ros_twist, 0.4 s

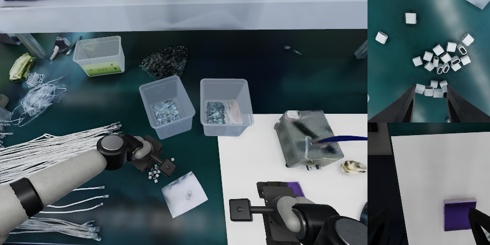R 289 -179 149, -5 1 -100, 100 -1 -5, 89. L 461 153 39, 1 0 -100, -84 54 -1, 35. Camera 259 10 669, 49 4 -87, 3 -100 -3

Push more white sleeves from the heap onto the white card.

right_twist: {linear: {x: 0.000, y: 0.000, z: 0.000}, angular: {x: 0.00, y: 0.00, z: 0.00}}
right_gripper: {position: 0.089}
left_twist: {linear: {x: -0.050, y: -0.054, z: 0.009}, angular: {x: 0.00, y: 0.00, z: 0.00}}
left_gripper: {position: 0.030}
